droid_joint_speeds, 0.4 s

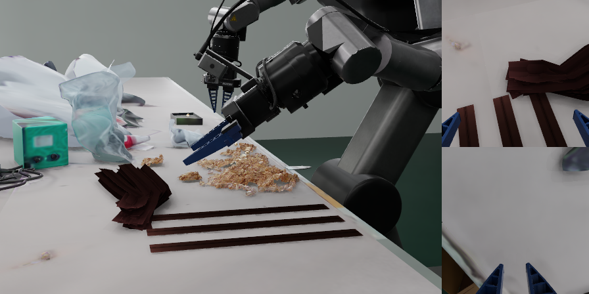R joints 14 -78 8 -106 117 -62 45, 229 -483 77, 7 -8 -99, 89 -45 10, 20. L joints 0 10 25 -107 -134 -61 -48, 434 323 126, 78 -20 -59, -26 -97 -1, 101. Camera 564 1131 311, -20 -96 -21, -98 21 0

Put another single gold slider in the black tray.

[-0.60, 0.52, 0.74, -0.52, 0.47, -0.45, 0.25, 0.79, 0.00, 0.00, 0.00, 0.00, 0.00, 0.00, 0.00, 0.00]
